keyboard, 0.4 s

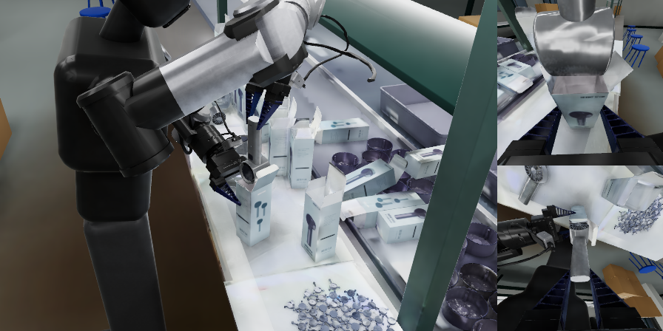R 12 484 919, -28 93 -24, 64 -1 -77, 36. L -1 708 933, 59 37 -72, -77 0 -64, 69. Camera 832, 0 55 84, 100 0 0

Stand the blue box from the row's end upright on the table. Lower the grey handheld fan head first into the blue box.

R> a6 f7 s4 i2 q1 l1 x36 L> x4
